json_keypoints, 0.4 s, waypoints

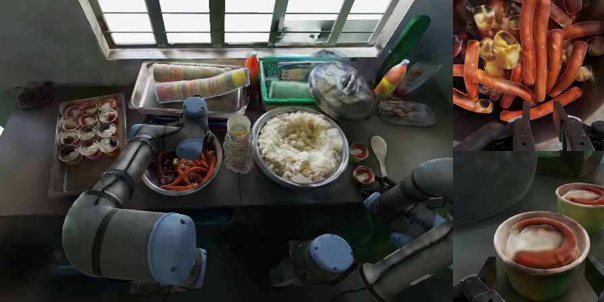R 329 -608 28, 80 47 -37, 50 -87 0, 87. L 410 116 153, 0 0 -100, 71 -71 0, 25. Camera -130 47 1081, 51 -3 -86, -4 -100 1
{"right": {"points": [232.6, -664.2, 72.3, 302.4, -562.0, 28.3, 355.9, -654.7, 27.9]}, "left": {"points": [409.7, 115.9, 273.1, 426.0, 99.7, 153.2, 394.1, 131.6, 153.0]}}

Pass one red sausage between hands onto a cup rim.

{"right": {"points": [228.1, -673.0, 178.0, 298.0, -570.9, 133.7, 351.5, -663.8, 133.7]}, "left": {"points": [413.1, 112.5, 209.2, 429.5, 96.6, 89.3, 397.4, 128.1, 89.1]}}
